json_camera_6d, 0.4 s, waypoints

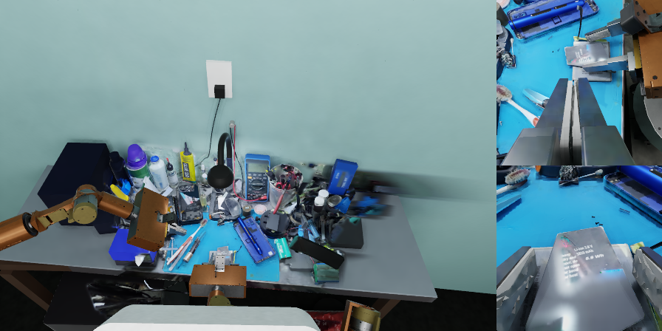R -82 291 1002, 1 -34 94, 100 3 0, 50. L -195 194 924, 69 44 57, 8 73 -67, 0. Camera 960, 2 -68 -73
{"right": {"position": [-0.082, 0.291, 1.002], "rotation": [0.032, -0.941, -0.338, 0.999, 0.033, 0.003], "gripper": 0.050}, "left": {"position": [-0.195, 0.194, 0.924], "rotation": [0.717, -0.514, -0.471, 0.084, 0.735, -0.673], "gripper": 0.000}}

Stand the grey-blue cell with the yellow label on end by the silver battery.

{"right": {"position": [-0.081, 0.287, 0.995], "rotation": [0.032, -0.941, -0.338, 0.999, 0.033, 0.003], "gripper": 0.056}, "left": {"position": [-0.195, 0.194, 0.924], "rotation": [0.716, -0.515, -0.471, 0.085, 0.735, -0.673], "gripper": 0.000}}
